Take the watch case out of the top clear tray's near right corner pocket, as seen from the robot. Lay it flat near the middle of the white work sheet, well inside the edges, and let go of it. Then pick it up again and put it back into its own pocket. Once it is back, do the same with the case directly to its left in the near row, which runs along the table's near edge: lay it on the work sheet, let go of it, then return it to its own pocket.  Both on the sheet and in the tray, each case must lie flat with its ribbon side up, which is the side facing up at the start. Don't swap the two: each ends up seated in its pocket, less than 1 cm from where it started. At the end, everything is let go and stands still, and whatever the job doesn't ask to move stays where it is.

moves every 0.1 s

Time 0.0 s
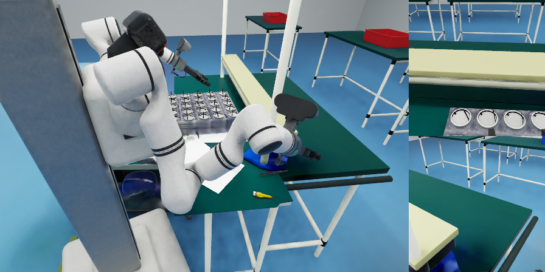C535 R576608383559558556569500428062e490596339 L505610523579559516519501402062e419597479

L492503492502506505500
L484505485504512510500
L480505483506515513500
L479505484507515513500
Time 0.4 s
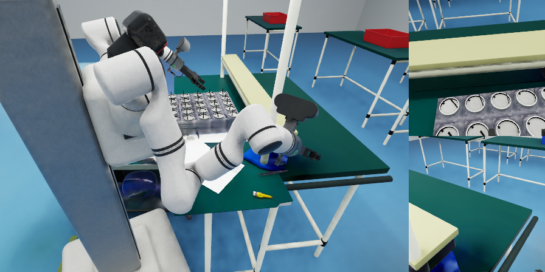C535 R576608383559558556569500428062e490596339 L499612517572569506502508400062e417594485

L480504483506515512500
L480505483506515512500
L481505483506516512500
L481504483506516512500e493482523
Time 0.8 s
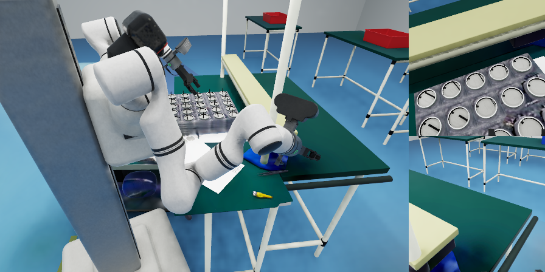C535 R576608383559558556569500428062e490596339 L491615509559581497478513403062e415589493

L481504484506515512500e491480524
L479505486506514513500
L478505485506514513500
L481504484506515512500e499479520
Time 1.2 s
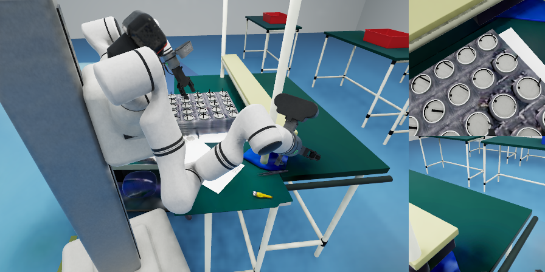C535 R576608383559558556569500428062e490596339 L483618501542590493455514412062e415582500

L481504483506516512500e498476521
L481503487507515512500
L481504485507515512500
L481505484506515512500e510480514
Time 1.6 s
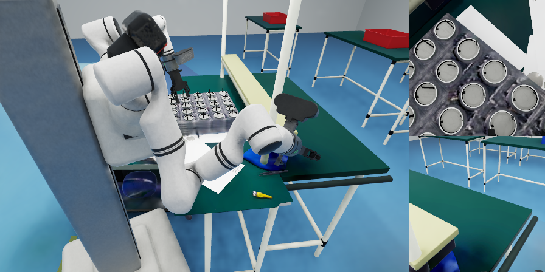C535 R576608383559558556569500428062e490596339 L474620494523597493435510425062e417575507

L481507484505515512500e509478514
L483507488506515511500
L492503493504509506500
L493504493503508505500e508486507
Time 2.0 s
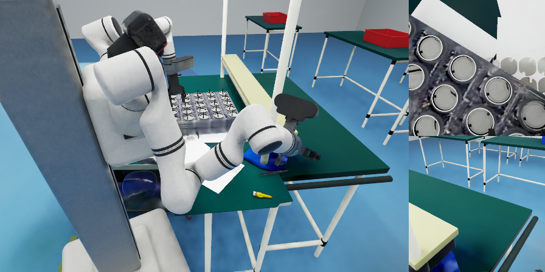C535 R576608383559558556569500428062e490596339 L468623489509600496422505437062e422569510

L490508491503509507500e509483508
L491507492504509507500
L497503496502505503500
L498503496501503501500e499487506
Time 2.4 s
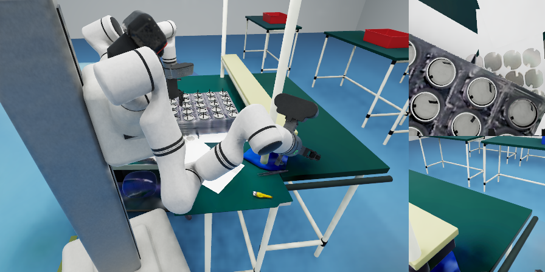C535 R576608383559558556569500428062e490596339 L465626486501600499416500445062e425565512

L496505496e495484508
L497503498
L497504498
L496505497
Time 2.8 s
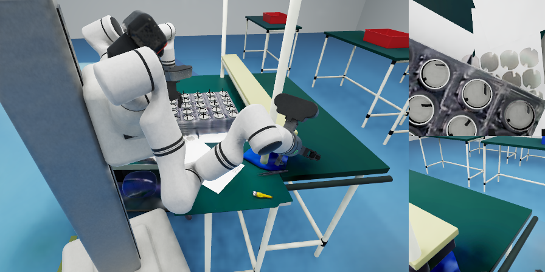C535 R576608383559558556569500428062e490596339 L463628485501600500416501446062e423562514

L495505495500501501500e498493503
L496505495e498491504
hold
hold
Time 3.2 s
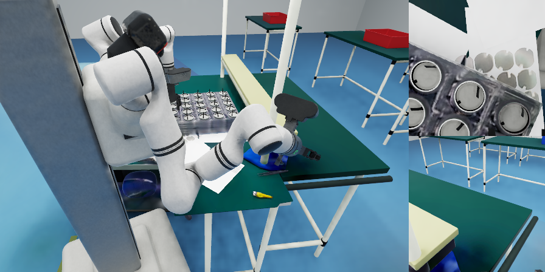C535 R576608383559558556569500428062e490596339 L462629483500600500415500447062e423560514

hold
hold
L501502499
L502504497
L502503496
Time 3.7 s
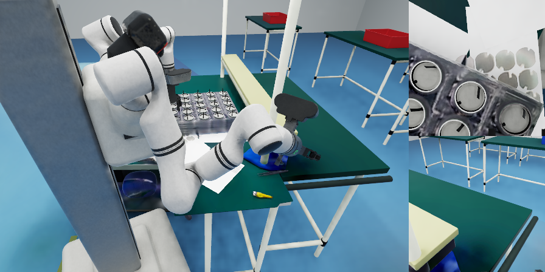C535 R576608383559558556569500428062e490596339 L462630483500600500415500447062e423561514

L502504495
L501505495
L501504495
L502504496
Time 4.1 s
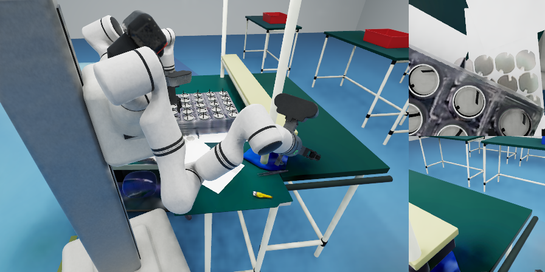C535 R576608383559558556569500428062e490596339 L463632482500600500415500447062e424562513

L502505496e501499500
L501504496e501498501
L501504499
L501506499
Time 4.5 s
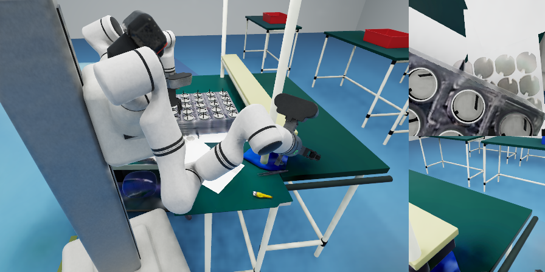C535 R576608383559558556569500428062e490596339 L463633481500600501415500447062e425562513

L501505498
L500505498
L499507499
L498507499
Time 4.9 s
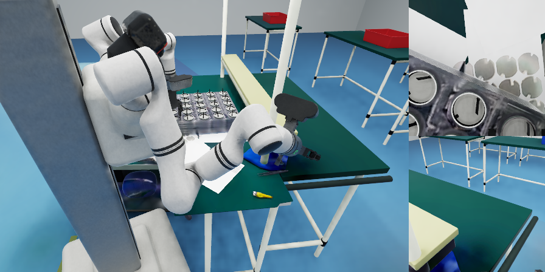C535 R576608383559558556569500428062e490596339 L464635480500600501415501447062e425563513

L498505499
L499504499
L499503500
L498503500
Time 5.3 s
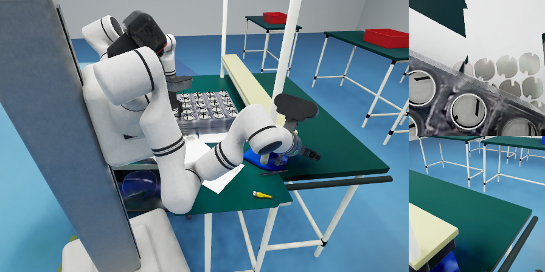C535 R576608383559558556569500428062e490596339 L464636480501600500415501447062e424564513

L498503499
L498503499
L499503499
L499503500
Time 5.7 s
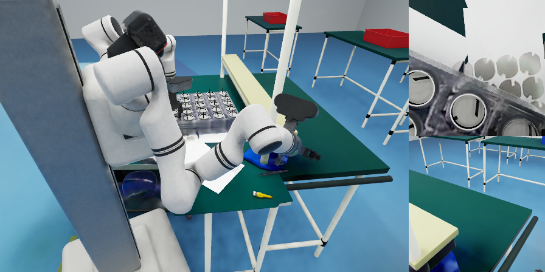C535 R576608383559558556569500428062e490596339 L464637480501600501415501447062e424564512

L498503499
L498503499
L498503499
L499503499
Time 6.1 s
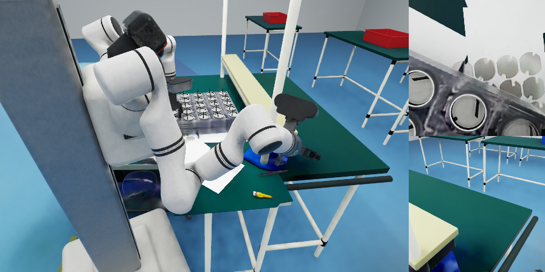C535 R576608383559558556569500428062e490596339 L464638480501600501415501447062e424565512

L500500500
hold
hold
hold
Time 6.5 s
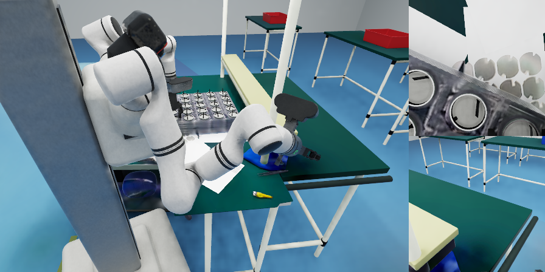C535 R576608383559558556569500428062e490596339 L464638480500600500415500447063e424565512

L500500500500501500481
L500500500500501500481
L501500501501500499488
hold
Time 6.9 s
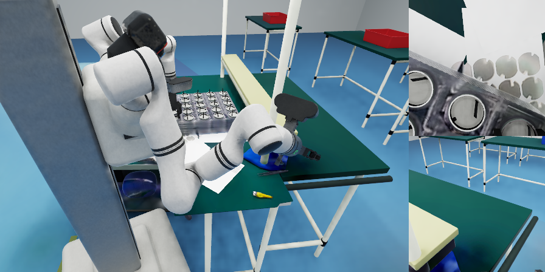C535 R576608383559558556569500428062e490596339 L463638480500600500415500448047e424565512

hold
hold
L500501501500500500507
hold
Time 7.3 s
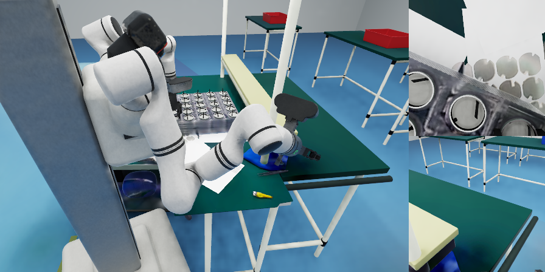C535 R576608383559558556569500428062e490596339 L464638480501600500414501448047e424565512

hold
hold
L499493500500499500490
L499486500
L501476497
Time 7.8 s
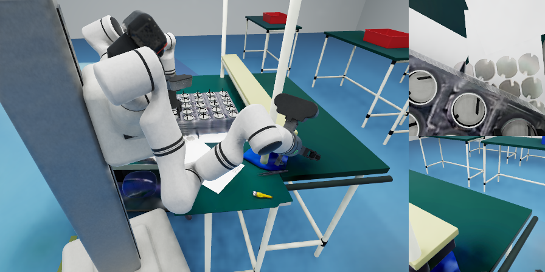C535 R576608383559558556569500428062e490596339 L464634480501600500415501447047e426563513

L503470495
L508473487
L512479481
L516488473
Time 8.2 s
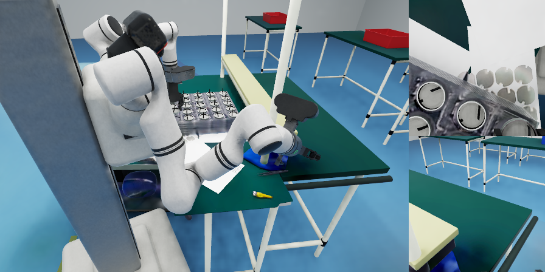C535 R576608383559558556569500428062e490596339 L468624475501600501416501446047e436558512

L518496471e539490489
L518501469e537491486
L520501470
L519504469
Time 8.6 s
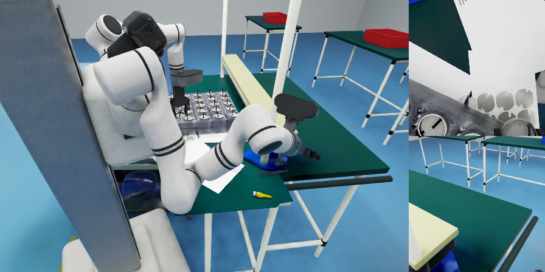C535 R576608383559558556569500428062e490596339 L475625464501600501416501446047e451556506

L518507469
L518508470
L518509470499500500490
L518510470
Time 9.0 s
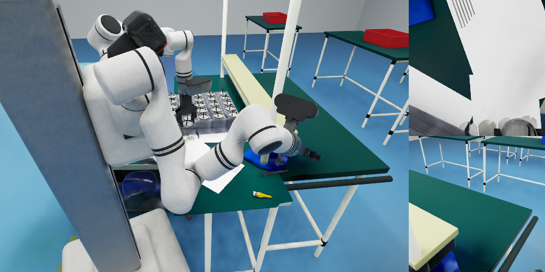C535 R576608383559558556569500428062e490596339 L483629453501600501416501446047e461559497

L517511470
L517511470
L517510470
L517510470
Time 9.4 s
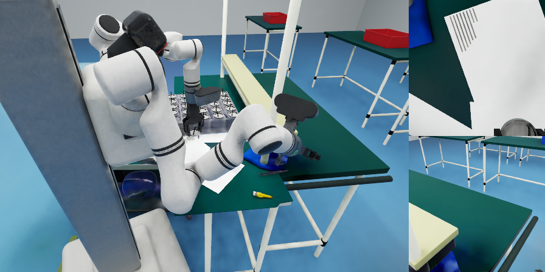C535 R576608383559558556569500428062e490596339 L491633442501600501416501446047e468561487

L516510470
L516510471
L516511470
L516511470499500501490
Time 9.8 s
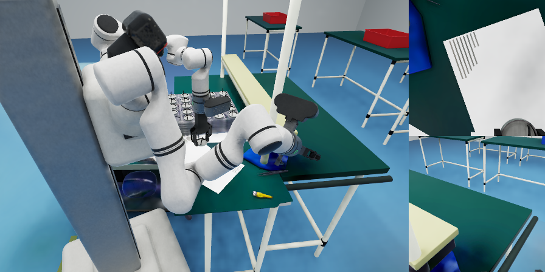C535 R576608383559558556569500428062e490596339 L498638432500600501416501446047e474562477

L516511470
L516511471
L515512470
L512515474
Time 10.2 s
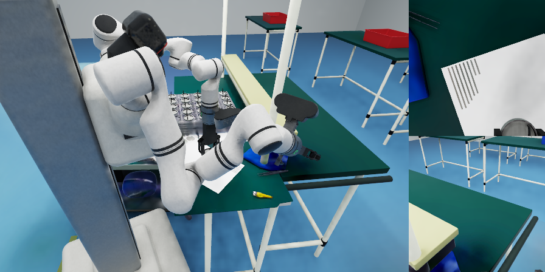C535 R576608383559558556569500428062e490596339 L505643422500600500416500445047e477561465

L509517479e505496478
L505515485e504494484
L503512489
L500512494
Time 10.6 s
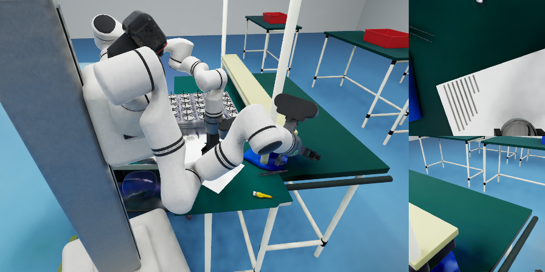C535 R576608383559558556569500428062e490596339 L508649417500600500416500446047e478561459

L499511496
L499509496
L499508497e502495497
L499508497e503493498
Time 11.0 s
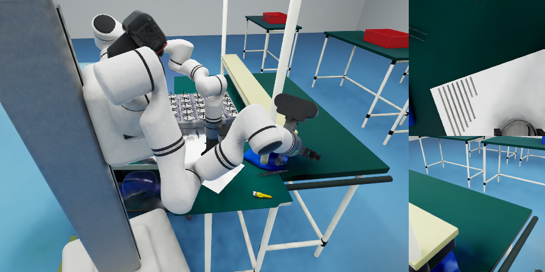C535 R576608383559558556569500428062e490596339 L508653416500600500416500446047e478561458

L501505497
L500503498
L499503498
L499504498
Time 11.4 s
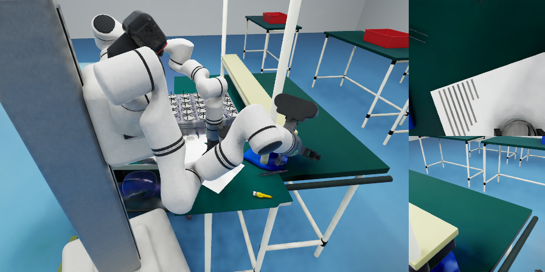C535 R576608383559558556569500428062e490596339 L508655416500600500416500446047e478561457

L498503499e502495499
L498501498e502495499
L499499498
hold
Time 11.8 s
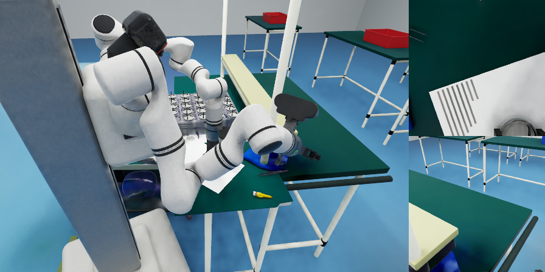C535 R576608383559558556569500428062e490596339 L508655416500600500416500446047e479560457

hold
hold
hold
L499500500500500500516
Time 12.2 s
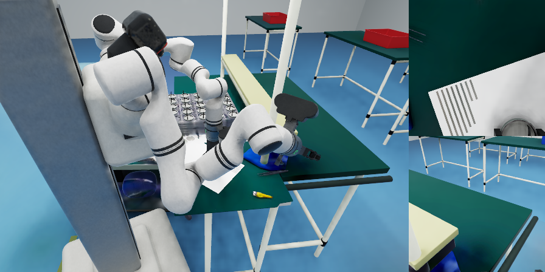C535 R576608383559558556569500428062e490596339 L508655416500600500416500446048e479560457

L500500500500500500516
L500500500500500500512
hold
hold
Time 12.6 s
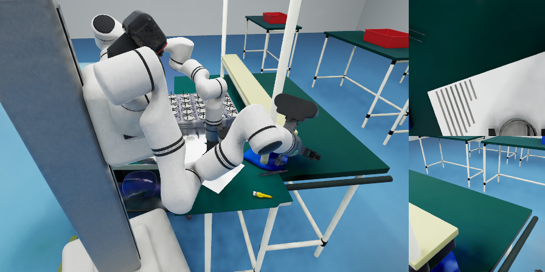C535 R576608383559558556569500428062e490596339 L508656416500600500416500446062e479559457

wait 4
L500494500
L500488500
L501476500
L501468501
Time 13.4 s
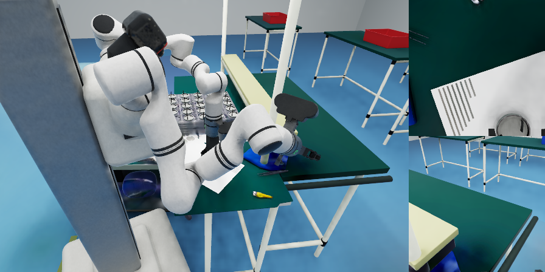C535 R576608383559558556569500428062e490596339 L508649415500600500416499446062e480557458

L502479501
L502494502
hold
hold
L499508501
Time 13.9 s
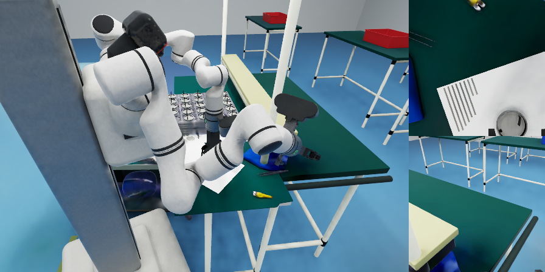C535 R576608383559558556569500428062e490596339 L508646416500600500416500446062e480555459

L499514501
L499515500
L499513499
L499511500500501500500
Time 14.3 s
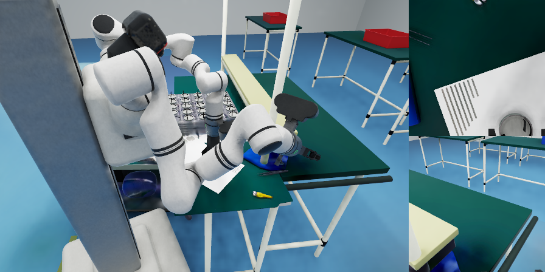C535 R576608383559558556569500428062e490596339 L508651416500600500416500446062e480557458

L498510500e501498499
L499509500e501497499
L501506499
L501505500
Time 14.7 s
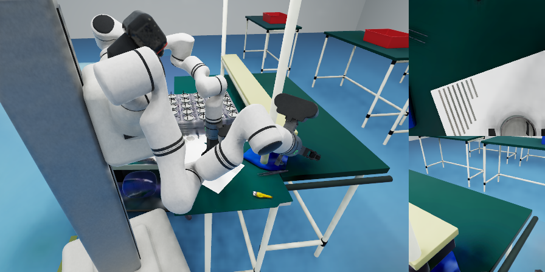C535 R576608383559558556569500428062e490596339 L508654416500600500415500447062e480557458

L499505499
L499506500
L499505500500500501482
L499503500500500501482e501497499
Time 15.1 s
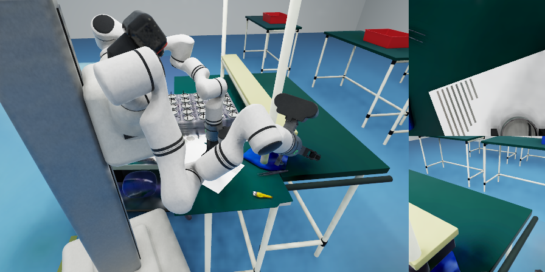C535 R576608383559558556569500428062e490596339 L508656416500600501415500447052e479557457

L499501499499499500488e501496501
hold
hold
hold
